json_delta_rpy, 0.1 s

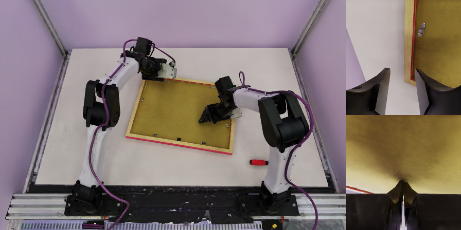R 341 -95 24, 10 35 -93, -94 -28 -21, 0. L 573 111 62, 39 -44 -81, -85 15 -50, 41. Camera -178 16 968, 50 1 -86, 0 -100 -1

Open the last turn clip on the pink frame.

{"right": {"position": {"x": 5.0, "y": 2.9, "z": 11.2}, "rotation": {"roll": -0.4, "pitch": -0.1, "yaw": 0.9}}, "left": {"position": {"x": -7.0, "y": 5.8, "z": -0.3}, "rotation": {"roll": -1.0, "pitch": 2.6, "yaw": 6.0}, "grip": 0.62}}
